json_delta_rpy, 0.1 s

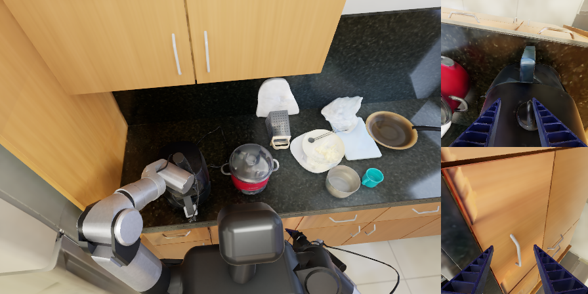R 221 -267 -97, 75 23 -62, -64 8 -76, 60. L 347 146 194, 16 -11 -98, -15 98 -13, 50. Camera -120 46 1192, 56 -3 -82, -10 -99 -3

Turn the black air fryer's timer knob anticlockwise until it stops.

{"left": {"position": {"x": -0.1, "y": -1.0, "z": 0.0}, "grip": 0.49}}
